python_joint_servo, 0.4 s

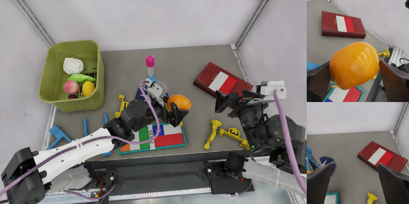R joints 59 30 51 -25 59 7, 214 -241 357, 100 0 -6, -1 -100 -7, 89. L joints -58 76 47 24 2 -21, 227 -75 263, 51 -85 -10, -78 -51 36, 89. Camera -33 32 816, 45 -3 -89, -7 -100 -1
right.servo_j([1.021, 0.529, 0.889, -0.429, 1.022, 0.120])
right.gripper.move(0.089)
left.servo_j([-1.005, 1.335, 0.827, 0.411, 0.028, -0.359])
left.gripper.move(0.089)

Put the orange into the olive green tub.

left.servo_j([-1.001, 1.337, 0.829, 0.415, 0.029, -0.358])
